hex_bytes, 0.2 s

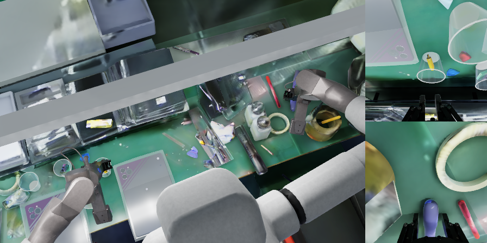R 398 1315 665, 7 95 29, -97 0 23, 40. L -258 1230 400, -5 86 50, -97 7 -22, 17. Camera 1329, 0 92 40, 100 0 0

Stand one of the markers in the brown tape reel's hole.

7FE8108027EF7EC807FFF800800800800800800C3F
